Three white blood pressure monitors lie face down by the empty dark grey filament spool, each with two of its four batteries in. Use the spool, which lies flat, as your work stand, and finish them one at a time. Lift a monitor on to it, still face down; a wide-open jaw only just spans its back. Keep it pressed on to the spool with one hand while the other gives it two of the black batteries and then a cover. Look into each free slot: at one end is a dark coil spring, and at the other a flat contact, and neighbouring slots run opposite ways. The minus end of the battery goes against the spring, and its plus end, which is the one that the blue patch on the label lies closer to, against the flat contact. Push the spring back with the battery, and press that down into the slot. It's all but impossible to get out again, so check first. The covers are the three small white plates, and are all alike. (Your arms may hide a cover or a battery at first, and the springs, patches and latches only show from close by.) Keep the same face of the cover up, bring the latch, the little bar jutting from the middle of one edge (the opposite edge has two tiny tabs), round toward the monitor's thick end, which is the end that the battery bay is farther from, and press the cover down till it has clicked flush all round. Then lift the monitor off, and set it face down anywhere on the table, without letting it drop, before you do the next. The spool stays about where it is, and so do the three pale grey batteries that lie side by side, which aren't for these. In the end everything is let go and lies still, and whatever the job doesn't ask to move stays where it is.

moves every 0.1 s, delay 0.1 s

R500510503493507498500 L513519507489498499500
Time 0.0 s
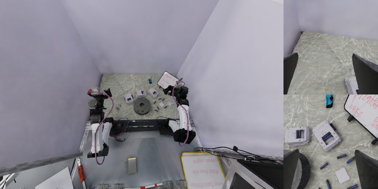C560 R574678367471538588594529518096 L422653349489494599599490510096

R501519506486513495500 L525537515479496499500
R501518510474524493500 L535554521469494498500
R507508512466534492500 L526559521465487499500
R514503513461542494500 L514553518467480499500
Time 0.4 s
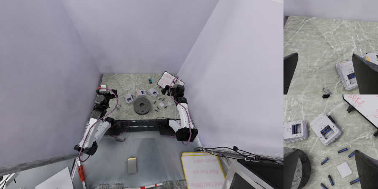C560 R570683368478552583596527508096 L435666355498517599600493503096

R519509507459546496500 L516547516470480497500
R521533497456547501481 L521545515471482495500
R519549491456547505481 L526545516471484493500
R514565486460542508468 L529547516471486492500
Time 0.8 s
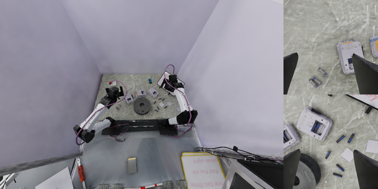C560 R571687376505581559592520465085 L443686362485553584598499518096

R510570485464538510481 L533547515471487490500
R508568487470535512468 L538546515470489488500
R507565493474534514481 L541547515469490487500
R503566496477533517469 L542548515468490487500
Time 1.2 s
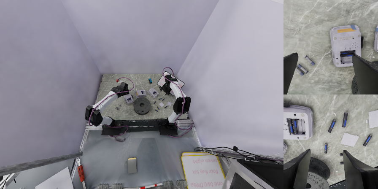C560 R573712374510598518570506429042 L455706369481580556596502529096

R499568497477532520481 L542549513468490487500
R497552496484524515486 L528535507477492490500
R497534498491516510500 L514521500486494493500
R496515499498508505500 L503505494494496496500
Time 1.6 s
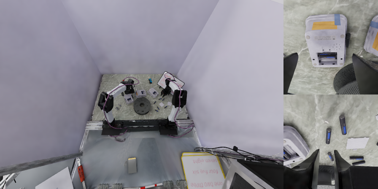C560 R574729374499600498553499415024 L466721374485593533594503534096

R497504501500505502500 L499496497499496497500
R500503499500504501500 L497495499500497498500
R501502497499503500500 L496495499500497499500
R501502496498503500500 L496495499
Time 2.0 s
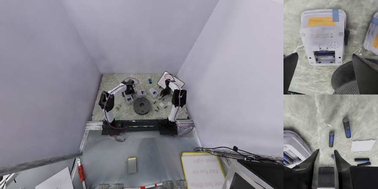C560 R573732375496600499550501413024 L467722373488595530594501535096

R501500496498503500500 L496495499
R501500496498503500500 L496495499
R501500496498502500500 L496495499
R501500496 L497495498
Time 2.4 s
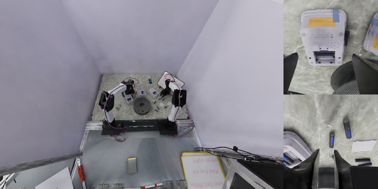C560 R573732375496600499548501413024 L467722373488595530593501537096

R501500497 L498495498
R501500497 L499495498
R501500497 L499495499
R501500497 L500496500
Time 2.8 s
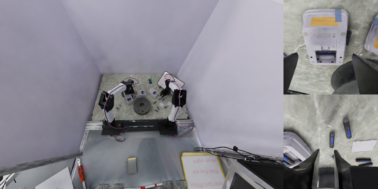C560 R573732375496600499548501412024 L466722372487595529593501538096

R501499498 L500498501
R501499498
hold
hold
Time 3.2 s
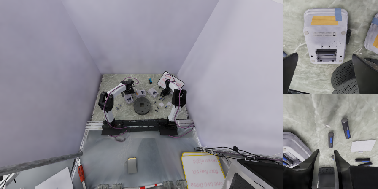C560 R573732374496600498547500412024 L466721372487595530593501538096

hold
hold
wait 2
R501502500502500503500 L498503505491500496500
R502504500503500506500 L497505508481499492500
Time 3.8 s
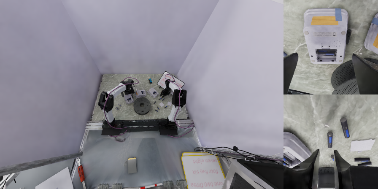C560 R573732374496600498547500412024 L466721372487595529593501538096

R503506500505500509500 L496507511472499488500
R503505504508500510500 L496514507465500487500
R502503508510499511500 L497517496460503486500
R500501511512498511500 L499514490459504484500
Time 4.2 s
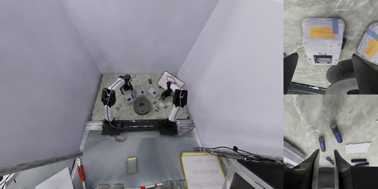C560 R575736370489599496544501410024 L463721381497599511590498544096

R499504512511498508500 L501517484468504487500
R498508512510497505500 L502520478477504491500
R497510512508497503500 L503521474485504495500
R497512512507497502500 L506522480490504497500
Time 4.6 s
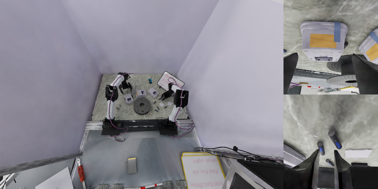C560 R575738370482598499543507410024 L462726382507599488590499544096

R498511512506498501500 L505523485492504498500
R499511510505498501500 L506521491495503498500
R499509508504498501500 L505519493496503498500
R499508507503498501500 L505518491495503498500
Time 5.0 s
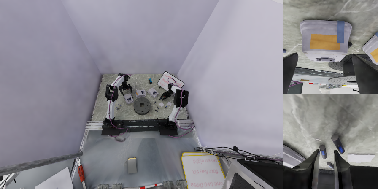C560 R575740372481598503544511411024 L462729380508598485590500544096

R499507506502498501500 L505516491495503498500
R499507505 L505514491495503498500
R499507505 L505513491495503499500
R499505504 L505513490495503499500
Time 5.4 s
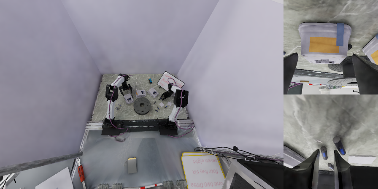C560 R575741372481598503544512411024 L462729380508599485590499543096

R499503504 L505513490495503499500
R499501503 L503512491495502499500
R500501502 L503509494496502499500
R500501502 L503504497
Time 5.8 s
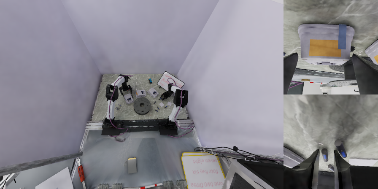C560 R575741372480598504545513412024 L462732379508598481591500542096

R500501502 L502499499
R500501502 L501497500
L500497501
L499497501
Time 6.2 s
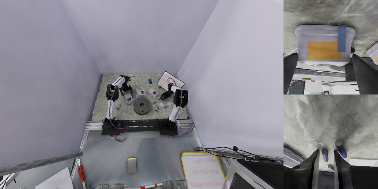C560 R575741372480598504545513412024 L463733378509597480591500541096

L499497501
L500497501
L499497501
L499497501
L500498501
L500498501
L500498501
L500498501
L500498501
L500498501
L500498501
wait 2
R502497503 L499499500501500500460
R505493505 L499499500501500500460
R504494505 L500492499500500499460
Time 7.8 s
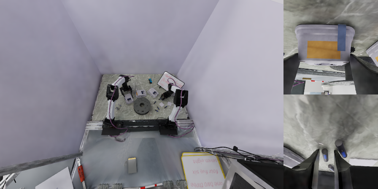C560 R575741372480598504545513412024 L463733378509597480591500541086

R504496505 L502486497500500499460
R504496502 L502471498502500498460
R504496502 L502456498504500497460
R504496502 L501457497504499497490
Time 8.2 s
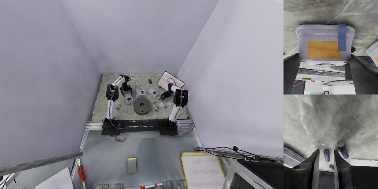C560 R575741373479598504545513412024 L463732378509598480591500541085

R503496502 L501449495505499496490
R503496502 L501444493506500496490
R503496502 L502454493504500496490
R503496502 L502450494505500496490
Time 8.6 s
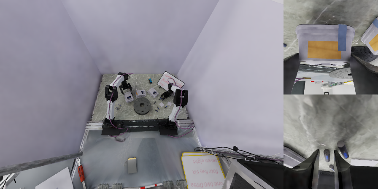C560 R575741373479598504545514412024 L463721379511598486591496541085

R503496501 L502448493505500496490
R502497499 L502456493503500496490
R501497498 L514466483501497497490
R501498498 L525478472499495498490
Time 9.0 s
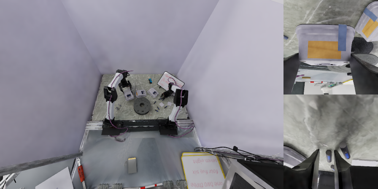C560 R575741375479598505545514412024 L463711380512599491591493541085

R501498498 L532485467497493498490
R500498499 L539490463496491498490
R500498499 L541492468496489498490
R500498499 L537494472497488498490
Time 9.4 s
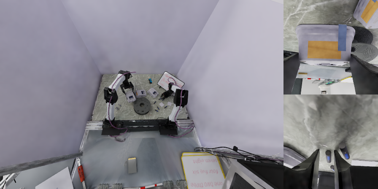C560 R576741375480598505545514412024 L472708371511599489590495543085

R500498499 L538495472497487497490
R500498499 L540496471497487496490
R500498499 L539495472497487495490
R500498500 L541496472497487494490
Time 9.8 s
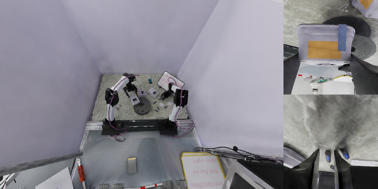C560 R576741374480598505545514412024 L482709363509599487586498550085

R500498500 L542497472497487493490
R500498500 L540498473496488493490
R500498500 L542498472496488492490
L544498472496488491490
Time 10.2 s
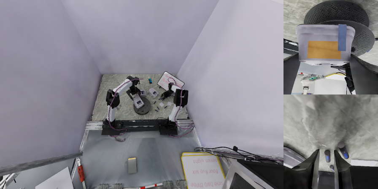C560 R576741374480598504545513412024 L494711354512598485582499558085

R500498501 L541497473496488491490
L530496482497490493490
L519496491498492494490
L509497498499494496490
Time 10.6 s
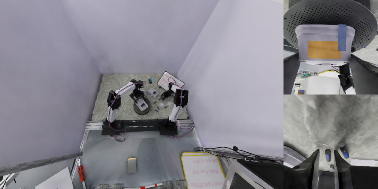C560 R576740374480598505545514412024 L502712348514598484578498562085

L503500500499495497490
L501501499499497498490
L500504499499497499490
L499504499
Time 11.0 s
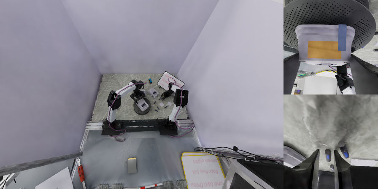C560 R576740374480598505545514412024 L503713348515598484577499564085

L498506500499498500490
L498507500499498501490
L498507501
L498508501499498502490
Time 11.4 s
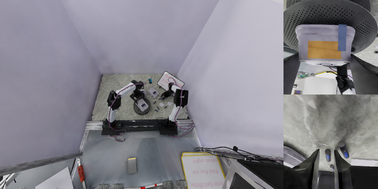C560 R576740374480598505545514412024 L503714348514598485577499564085

L497510501
L496513501499498503490
L496516500498498503490
L494520500498498505490
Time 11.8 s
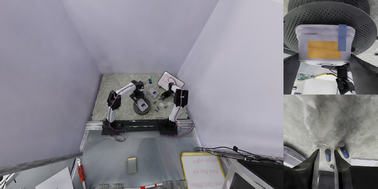C560 R576740374480598505545514412024 L502715349512598486577500564085

L493523500497498506490
L493524500497498506490
L492526500497498507490
L490529500497499508490
L489531500497499509490
L488532500497499510490
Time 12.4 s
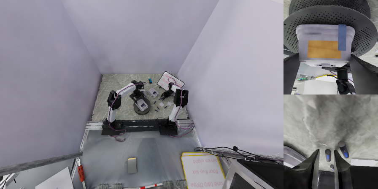C560 R576740374480598505545514412024 L502716349511598486576501564085

L487534500497499510490
L485536500497499511490
L485536500497499511490
L485536500497499511490
L485536499497499511490
L485536499497499512490
L485536499497499512490
L485535499497499512490
L485535499497499512490
L485535499497499512490
R500500500500499500476 L484536500497499511490
R500500500500499500476 L484537501497499511490
R500500500500499500485 L483537501496499512490
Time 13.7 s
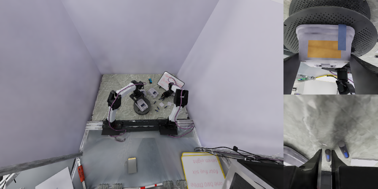C560 R576740374480598505545514412012 L502716349511598486576501564085

R500500499500499500491 L482538502496499512490
R497485497501499499491 L482538502496499512490
R494471495502499498491 L482538503496499512490
R491457494502499498491 L482539503496499512490
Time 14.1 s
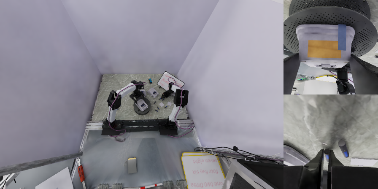C560 R576739374480598505545514412009 L502716349511598486576501564085

R492462496502499498491 L482539503496499512490
R486465491502498497491 L482539504497499512490
R481471484500499496491 L482538504497499512490
R477469479500499495491 L482538504497499512490
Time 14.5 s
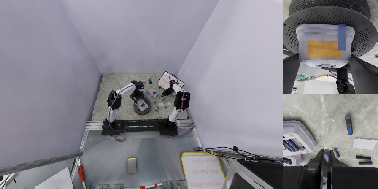C560 R574726374482598511548519414009 L502716349511598486576501564085

R480474482500500496491 L481539503496499512490
R481476481501500496491 L481539503496499512490
R481478480500501495491 L481539503496499512490
R477475479501500495491 L481538503496499512490
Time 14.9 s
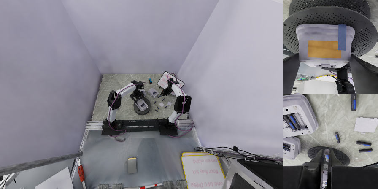C560 R567715369485598515552520417009 L502716349511598486576501564085

R479480481501500495491 L481539503496499512490
R477484480501501495491 L482538503496499512490
R475488480502502495491 L482539503497499512490
R469490477502502495491 L482538503497499512490
